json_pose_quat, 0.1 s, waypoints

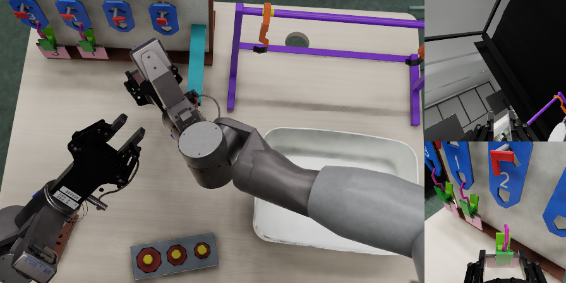R 504 156 111, 70 51 -49, 59 -81 0, 49. L 315 127 354, 54 -64 54, -43 -77 -48, 21. Camera 124 9 975, 28 2 -96, 7 -100 0
{"right": {"position": [0.504, 0.156, 0.111], "rotation": [0.155, -0.822, -0.267, -0.479], "gripper": 0.049}, "left": {"position": [0.315, 0.127, 0.354], "rotation": [0.114, 0.354, -0.323, 0.870], "gripper": 0.021}}

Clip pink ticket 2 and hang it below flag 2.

{"right": {"position": [0.515, 0.163, 0.113], "rotation": [0.155, -0.822, -0.265, -0.480], "gripper": 0.039}, "left": {"rotation": [0.113, 0.353, -0.324, 0.870], "gripper": 0.022}}
